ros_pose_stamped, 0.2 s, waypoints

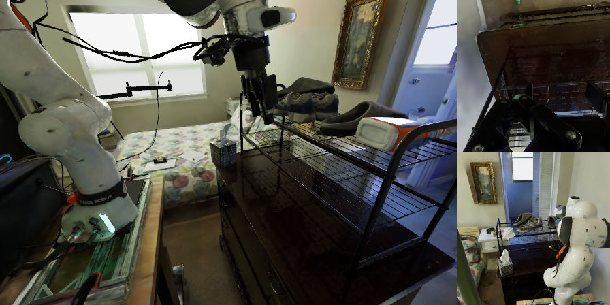R 455 -146 408, 20 0 -98, 0 100 -1, 70. Camera 273 -552 528, 20 88 -43, 97 -25 -5
pose: {position: {x: 0.4547, y: -0.1462, z: 0.4079}, orientation: {x: -0.001, y: 0.995, z: -0.002, w: 0.100}}
gripper: {position: 0.0704}

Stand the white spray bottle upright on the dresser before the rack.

pose: {position: {x: 0.4981, y: -0.1546, z: 0.4157}, orientation: {x: -0.005, y: 0.991, z: 0.002, w: 0.133}}
gripper: {position: 0.0709}
